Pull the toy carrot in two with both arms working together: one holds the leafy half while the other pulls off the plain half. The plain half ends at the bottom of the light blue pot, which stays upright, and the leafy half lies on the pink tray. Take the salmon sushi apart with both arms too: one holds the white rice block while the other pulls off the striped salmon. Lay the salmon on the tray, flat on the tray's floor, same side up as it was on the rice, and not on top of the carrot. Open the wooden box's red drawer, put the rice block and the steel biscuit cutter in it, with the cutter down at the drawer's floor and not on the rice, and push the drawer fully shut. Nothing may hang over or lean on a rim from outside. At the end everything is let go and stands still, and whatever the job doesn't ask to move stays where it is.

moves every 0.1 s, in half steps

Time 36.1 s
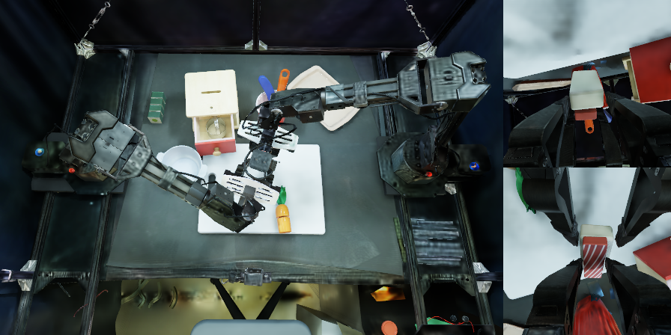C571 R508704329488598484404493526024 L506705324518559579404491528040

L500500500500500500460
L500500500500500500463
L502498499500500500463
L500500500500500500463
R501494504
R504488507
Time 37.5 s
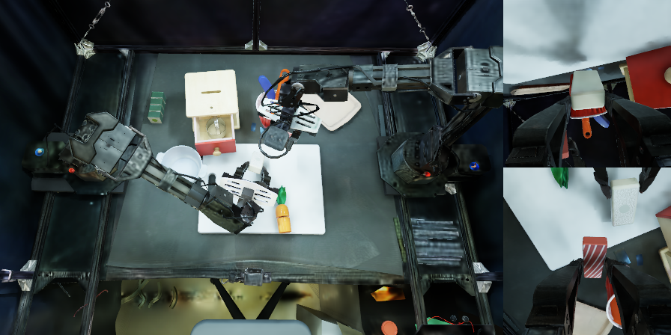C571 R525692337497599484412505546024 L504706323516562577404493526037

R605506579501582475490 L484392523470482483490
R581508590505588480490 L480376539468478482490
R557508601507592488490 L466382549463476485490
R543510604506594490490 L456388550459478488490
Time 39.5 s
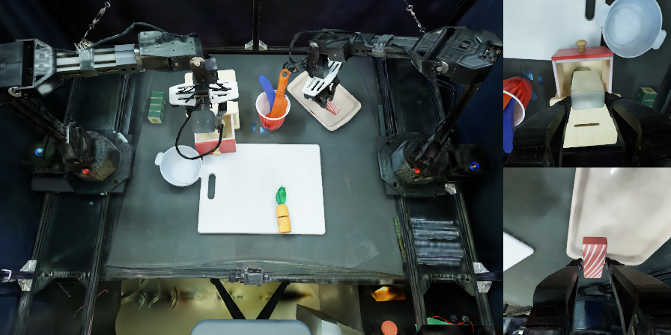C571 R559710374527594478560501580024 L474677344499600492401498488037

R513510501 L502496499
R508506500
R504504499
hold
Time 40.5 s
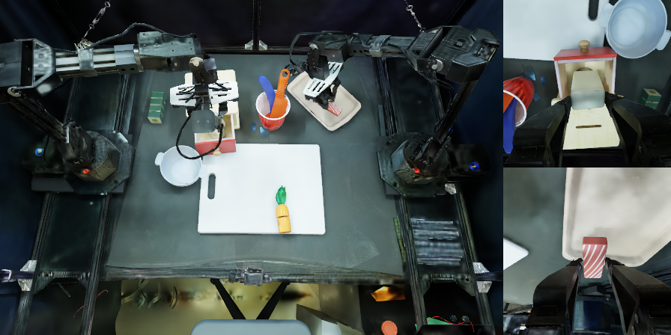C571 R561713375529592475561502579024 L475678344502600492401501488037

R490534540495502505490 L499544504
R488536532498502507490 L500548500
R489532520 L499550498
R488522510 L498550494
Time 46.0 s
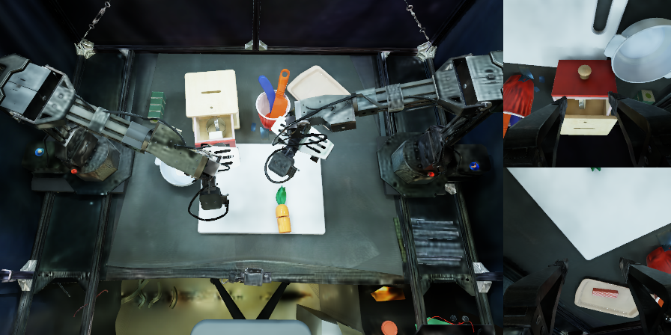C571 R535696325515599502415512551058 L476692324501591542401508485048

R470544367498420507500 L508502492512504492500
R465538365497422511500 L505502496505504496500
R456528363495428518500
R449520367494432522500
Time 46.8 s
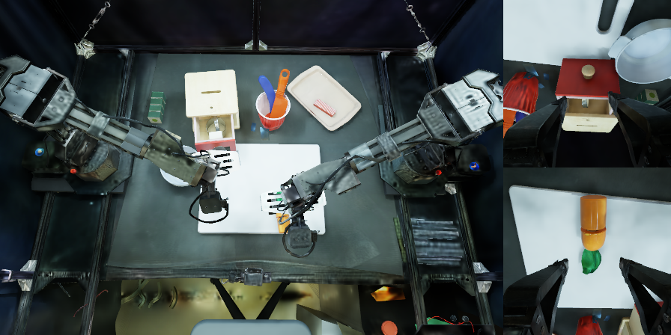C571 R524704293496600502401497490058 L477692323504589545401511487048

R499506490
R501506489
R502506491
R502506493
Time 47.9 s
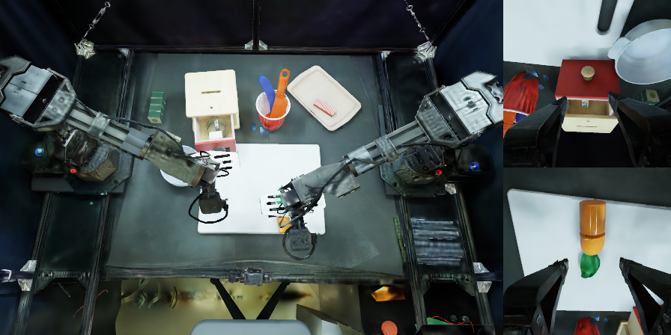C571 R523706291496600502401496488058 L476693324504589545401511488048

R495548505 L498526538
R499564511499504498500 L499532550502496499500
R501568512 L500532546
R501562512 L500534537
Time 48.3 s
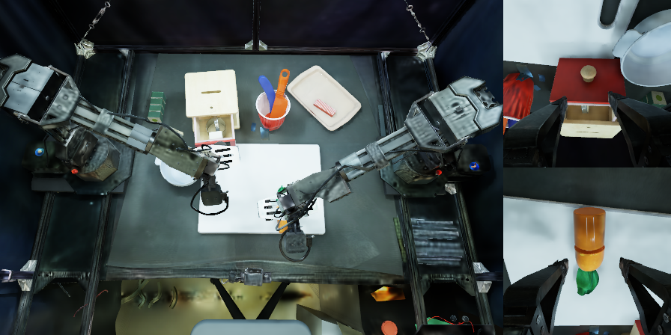C571 R522715291495600501401495488058 L476699330504589546401511487048

R504546513 L500532531
R506532513 L500530531
R506518513 L497522542
R508512512 L496512553
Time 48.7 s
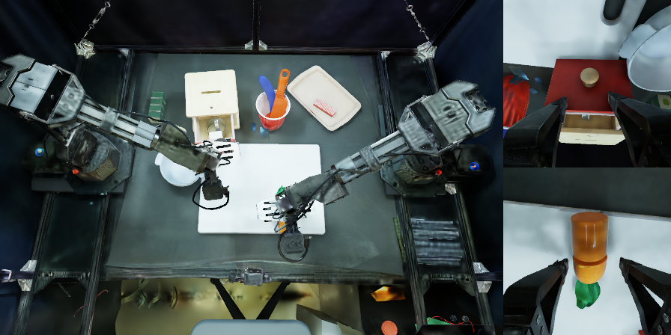C571 R522719291495600501401495489058 L476704335504589546401511488048

R508508512 L492506562
R508508514 L492498569
R506506513 L492492569
R506506513 L490492569
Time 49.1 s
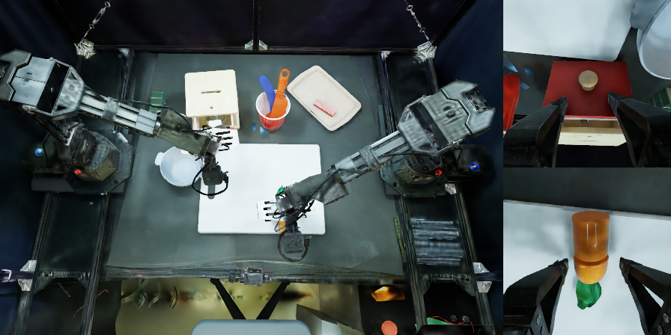C571 R522720291495600501401496489058 L475705345503589546401510488048

R505506511 L491490565
R504504507 L492490562
L494492547
L495490535
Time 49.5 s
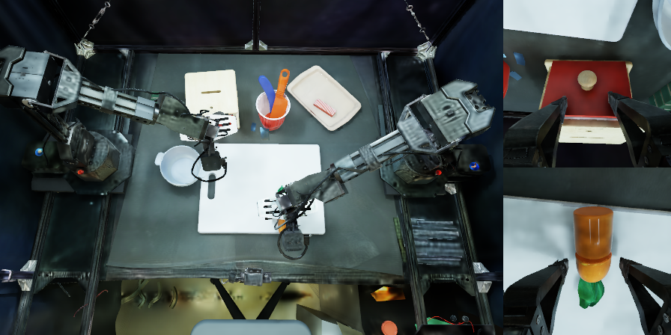C571 R523720292496600501401496490058 L473705353503589546401510487048

L497490519
L499490513
L499490513
L499490513
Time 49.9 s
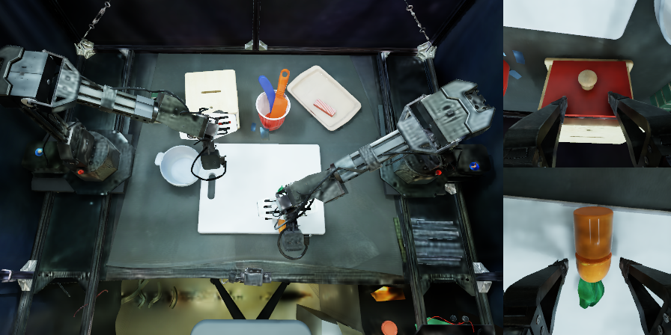C571 R523720292496600501401496490058 L473705355503589545401510487048

L499492511
L498496507
R500500500500500500460 L499492498
R500500500500500500460 L499486490
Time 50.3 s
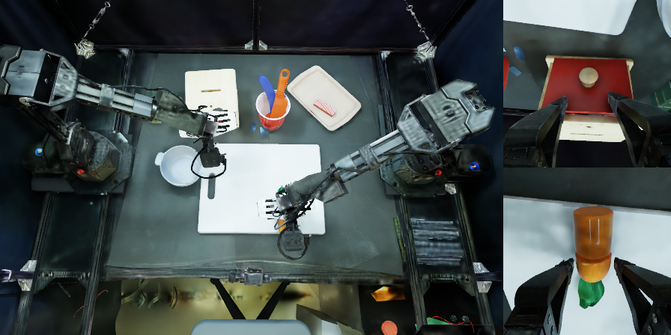C571 R523720292496600501401496490041 L473704355503589545401511487048

R500492500500500500460 L501470475
R500486500500500500464 L505458457
R498462499500500500464 L513452434508512500500
R496438499501498502465 L520456416515524500500
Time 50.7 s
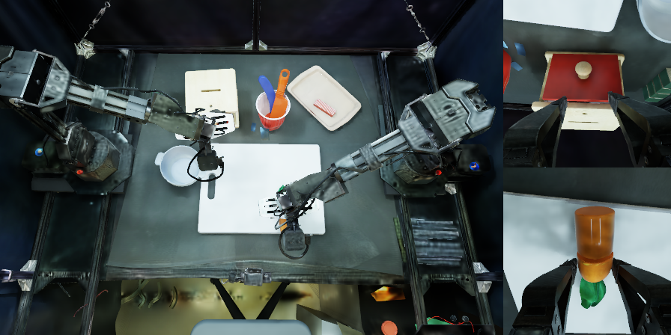C571 R524718293499600503401499490037 L472698350503587549401509489048

R494424514493512504490 L522472407530542502510
R494424531488524503490 L522484407540554503510
R493442564479550500490 L525490402548562501506
R495460586472568497490 L526494399551564498500
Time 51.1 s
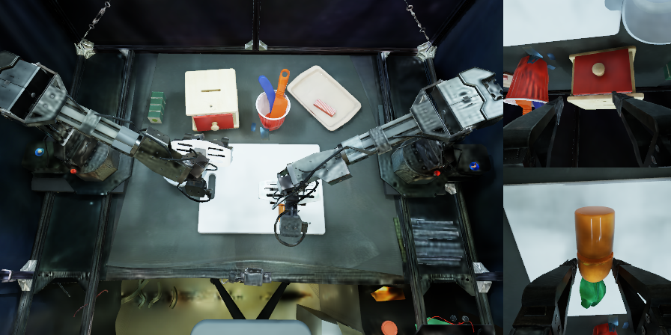C571 R524709300500600495400500510037 L476693336521573565403508522057

R481470597466576499490 L538488388547564489500
R471474597467578501490 L548480381541564484500
R450476589468572505490 L559478382532558479500
R435476586471566508490 L566478386525552477500
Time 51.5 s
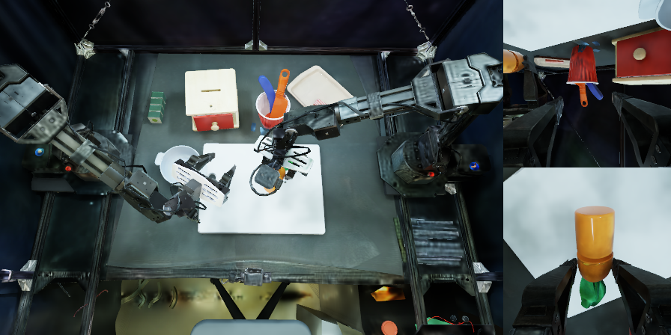C571 R519705317494597478416507553037 L485689317551554567418508556057

R437480565478548510490 L560492423514536482500
R450484545486532510490 L550502457507522488500
R466488520494516508490 L532506479502510493500
R478490504497506505490 L517506485
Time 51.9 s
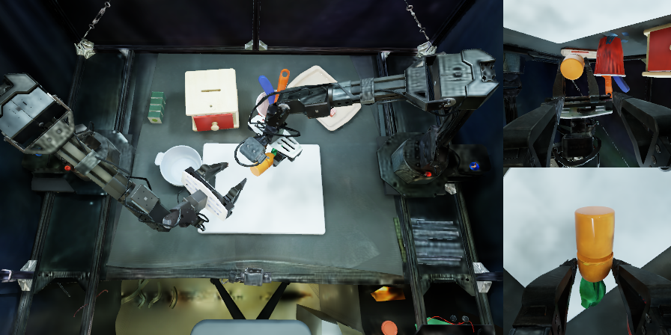C571 R513704325487595473427509567037 L492688312563547562426510566057

R485492498 L508504485
R487492497 L506504486
R487492497 L506502484
R489492499 L504504484
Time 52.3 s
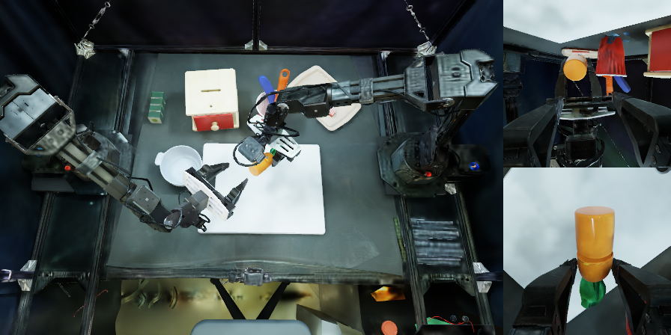C571 R512704325486595472427509568037 L493689311563547562426511566057

R491494498 L503502489
R495498497 L500502492
R498498499 L500500492
L500500494
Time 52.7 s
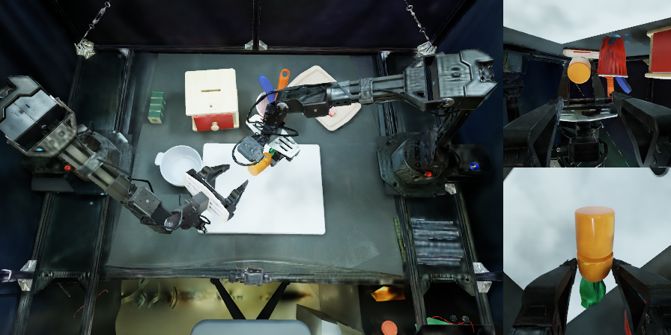C571 R511703325486595472427509568037 L493689310563547562426511567057

hold
hold
hold
L507506504
L515510508
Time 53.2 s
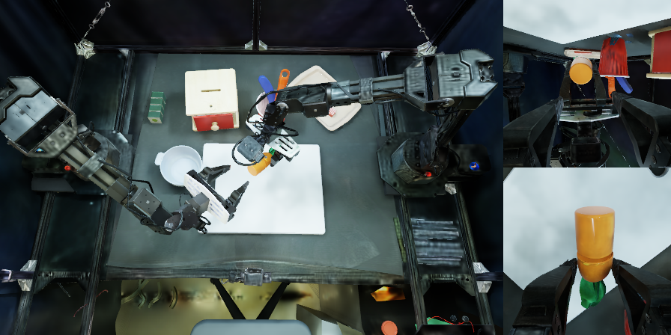C571 R511703325485595472427509568037 L494689310564546562427511567057

L531522521
L542530532
L547532541
L543530544
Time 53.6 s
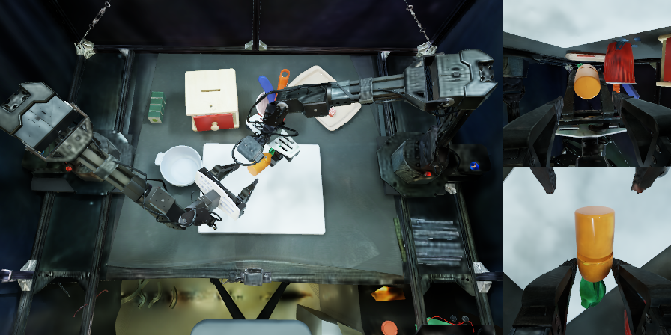C571 R511703325485595472427509568037 L500694314564546561427511567057

L537524537
L532520533
L521514525
L514510521
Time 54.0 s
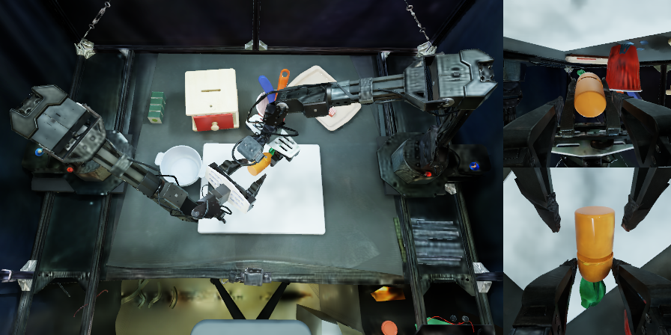C571 R511703325485595472427509568037 L505698318564546561427511568057

L509504516
L505500511
L503498510
L501498510
L501498510
L501498510
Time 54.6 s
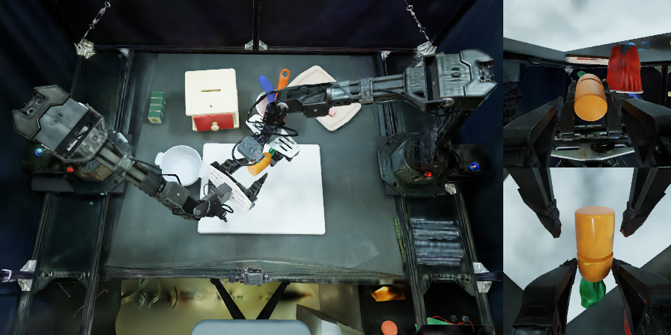C571 R511703325485595472427509568037 L506698319564546562427511567057

L500498508
L501498504
hold
hold
hold
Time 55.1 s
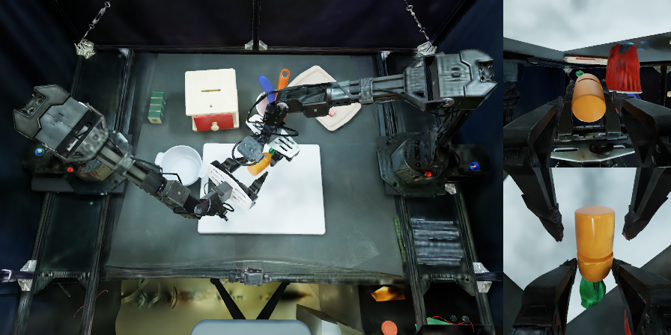C571 R511703325485595472427509568037 L506698320563546562427511567057

L500498500499500498460
L500500500500500500460
L500500500500502500460
L500500500500500500465
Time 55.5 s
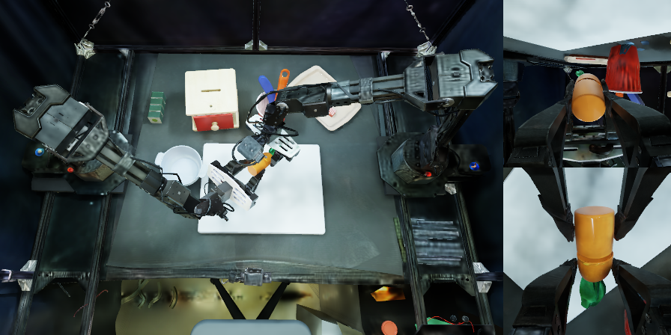C571 R511703325485595472427509568037 L506698320564546562427512567036

L498500501502500499465
L498500501502500499465
L495498495
L492496492
L480492481
L469486471
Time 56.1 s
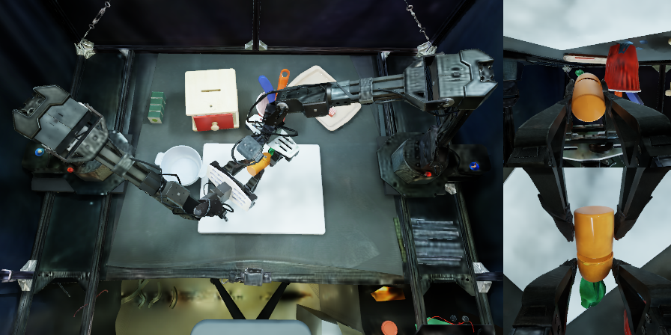C571 R510703324484595472427508568037 L505698319563546563426511566036

R508504506 L460484459
R516508514 L453482451
R538510531501502498490 L443482466479488500490
R555506543504502501490 L434482493458470499490
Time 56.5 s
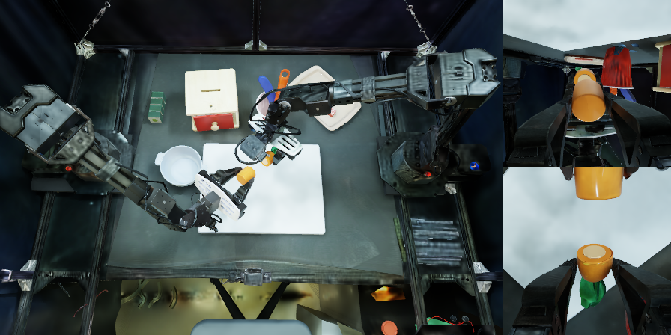C571 R514704327485595473427508568037 L497695312561550562424516563036

R579472561507514496490 L428490518441454498490
R595442573510526491490 L426500525433448498490
R600436593508540483490 L426508527429444499490
R601446609507548479490 L428508524429442499490
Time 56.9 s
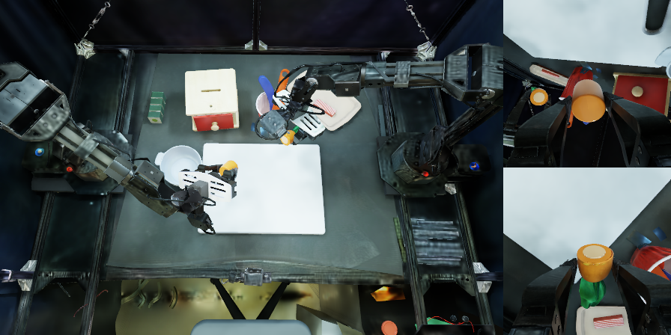C571 R528694340486597480440508580037 L485694316544572554410536526036

R591466626506554476490 L427510520431440498490
R583480635503556474490 L426510516432438500490
R566496642501556475490 L423510515436434501490
R551504648500556477490 L424508517438432502490
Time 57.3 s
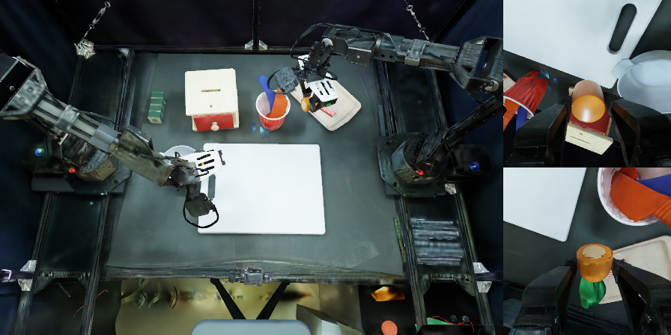C571 R542690364495599485472513595037 L473695320527590535410537475036

R541530648498554478490 L422506517441428506490
R537544648499550480490 L420506518444428507490
R529566635498542484490 L419510514449428512490
R526582624498536486490 L418512512452430515490
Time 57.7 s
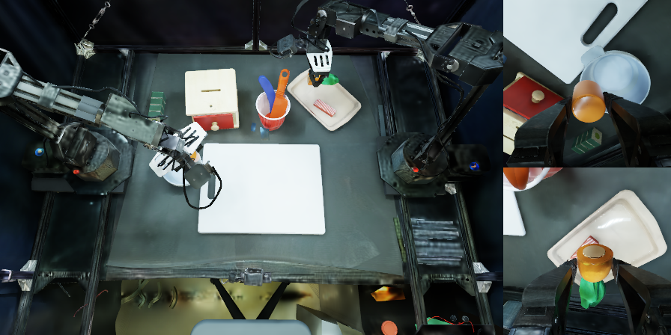C571 R548698388503599485502515599037 L459695325513598513431518430036

R515576585497524490490 L437520505464448514490
R508564552498514494490 L457526502476466511490
R502538522499506498490 L476520494488484508490
R499518511 L488512493493492504490
